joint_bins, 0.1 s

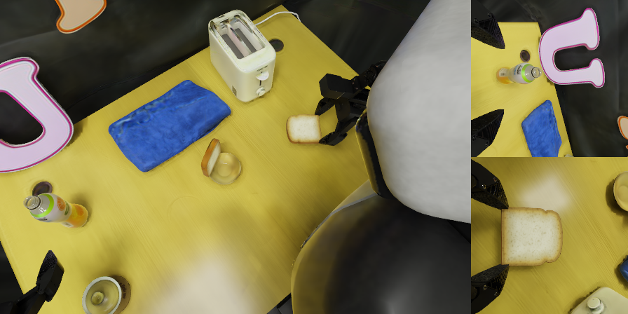R joints 24 -40 4 -133 20 59 59, 284 -268 42, 22 30 -93, 81 -59 0, 83. L joints 11 16 46 -133 -19 55 -81, 378 456 256, 77 -28 -57, -37 -93 -4, 92. Camera 124 163 810, 29 -22 -93, -61 -79 0

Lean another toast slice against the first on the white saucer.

128 128 128 129 128 128 128 224 128 128 128 128 128 128 128 255
